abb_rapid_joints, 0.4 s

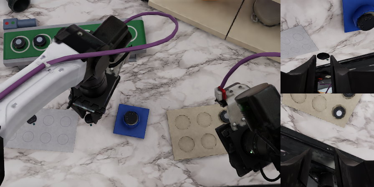R joints 32 64 49 -56 1 1, 172 -196 117, 28 17 -95, 52 -86 0, 43. L joints -33 108 84 -65 1 -12, 261 124 84, 0 -1 -100, -37 -93 1, 23. Camera 23 18 853, 35 0 -94, 3 -100 1
T_ROB_R: MoveAbsJ [31.7,63.7,49.3,-56.2,0.8,0.7], vmax, fine, tool0;
T_ROB_R: g_MoveTo 42.9;
T_ROB_L: MoveAbsJ [-33.3,108.1,83.7,-65.0,0.9,-12.0], vmax, fine, tool0;
T_ROB_L: g_MoveTo 23.3;

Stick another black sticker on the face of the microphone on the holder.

T_ROB_R: g_MoveTo 43.6;
T_ROB_L: MoveAbsJ [-40.8,118.4,99.8,-71.1,0.6,-12.6], vmax, fine, tool0;
T_ROB_L: g_MoveTo 13.0;
